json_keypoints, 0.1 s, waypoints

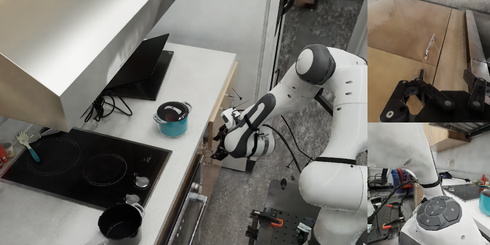R 436 -423 27, 52 -15 -84, -14 96 -25, 82. Camera 195 696 1176, 24 -71 -66, -95 -31 0
{"arm": {"points": [374.2, -405.8, 128.2, 443.4, -472.0, 39.9, 429.1, -374.9, 14.1]}}

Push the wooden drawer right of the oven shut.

{"arm": {"points": [404.7, -406.6, 130.4, 478.8, -470.5, 44.2, 462.0, -373.5, 18.1]}}
